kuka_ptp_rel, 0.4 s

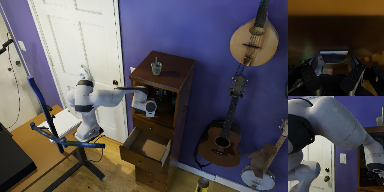R joints 39 -42 -94 -132 13 131 34, 347 387 -362, -48 62 -62, -79 -61 1, 68. Camera 1174 -675 858, -49 58 -64, 77 64 -1

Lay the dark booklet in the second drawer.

PTP_REL {A1 0.69, A2 -0.15, A3 -0.85, A4 -0.03, A5 -0.06, A6 0.48, A7 -0.42}
GRIP(67.9)
